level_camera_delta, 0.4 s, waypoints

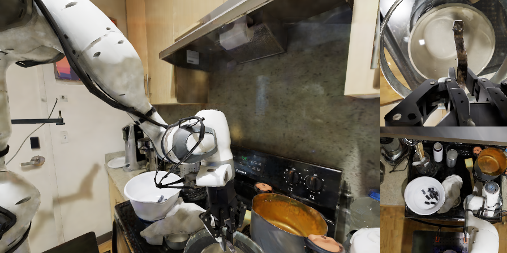R 91 350 352, 7 98 -19, 93 1 37, 13. Camera 502, 0 13 99, 100 1 0

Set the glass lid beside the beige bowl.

R503498501499500500487
